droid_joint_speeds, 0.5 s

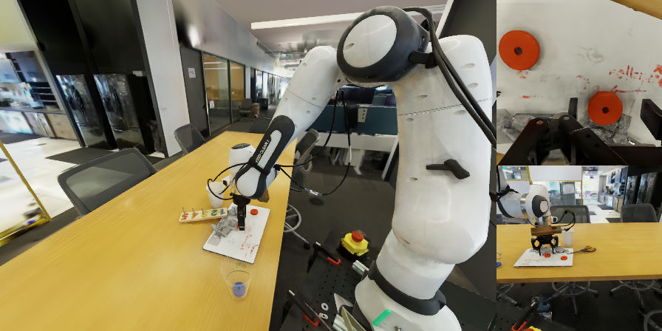R joints -12 20 15 -137 -12 155 -28, 495 42 28, -2 0 -100, -66 75 1, 63. Camera 106 448 565, 60 -68 -43, -75 -66 0

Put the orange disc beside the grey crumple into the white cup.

[0.03, 0.00, -0.02, 0.00, 0.00, 0.01, 0.02, 0.77]
